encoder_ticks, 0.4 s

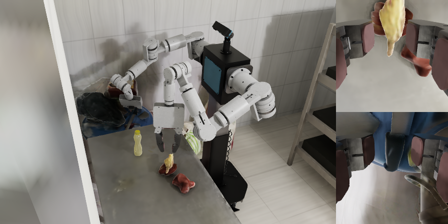R joints -9 94 -15 -26 77 105 -33, 500 -445 -89, -21 -56 -80, 89 -45 8, 59. L joints -156 -83 127 -99 -61 140 47, 498 340 160, 3 2 -100, -91 42 -1, 53. Camera 909 1477 1232, -28 -78 -56, -94 34 0
1947,3122,1873,1752,2922,3238,1668,59,274,1101,3488,918,1352,3644,2585,53

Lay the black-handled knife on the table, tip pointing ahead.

1915,3173,1852,1817,2881,3258,1651,59,274,1101,3488,918,1352,3644,2585,53
